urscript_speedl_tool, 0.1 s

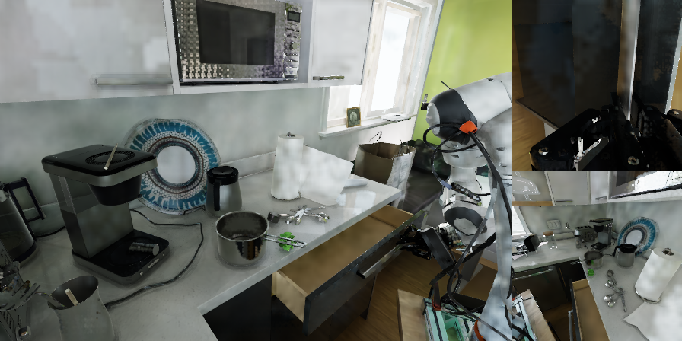R 569 622 797, -46 67 58, -41 -74 53, 16. Camera 547, 0 36 93, 100 0 0

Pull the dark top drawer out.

speedl(in_tool([0.001, -0.019, -0.020, 0.04, 0.01, 0.01]), a=5)
rq_move(255)
